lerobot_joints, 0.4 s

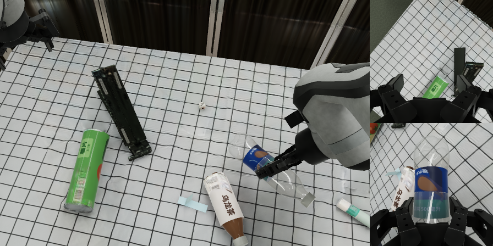R joints 10 11 -9 -140 48 131 -129, 436 -151 101, -12 53 -84, 69 -57 -46, 55. L joints 0 -16 11 -136 12 131 -80, 491 369 328, 19 15 -97, 62 -78 0, 85. Camera 81 -12 864, 50 8 -86, 16 -99 0
{"right_j1.pos": 9.7, "right_j2.pos": 10.5, "right_j3.pos": -8.9, "right_j4.pos": -140.0, "right_j5.pos": 48.0, "right_j6.pos": 131.2, "right_j7.pos": -128.5, "right_grip.pos": 65, "left_j1.pos": 0.2, "left_j2.pos": -16.4, "left_j3.pos": 10.8, "left_j4.pos": -135.8, "left_j5.pos": 12.3, "left_j6.pos": 131.3, "left_j7.pos": -79.8, "left_grip.pos": 100}

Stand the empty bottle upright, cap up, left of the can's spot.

{"right_j1.pos": 11.7, "right_j2.pos": 13.9, "right_j3.pos": -7.7, "right_j4.pos": -135.0, "right_j5.pos": 60.7, "right_j6.pos": 125.5, "right_j7.pos": -89.3, "right_grip.pos": 18, "left_j1.pos": 0.2, "left_j2.pos": -16.4, "left_j3.pos": 10.8, "left_j4.pos": -135.8, "left_j5.pos": 12.3, "left_j6.pos": 131.3, "left_j7.pos": -79.8, "left_grip.pos": 100}
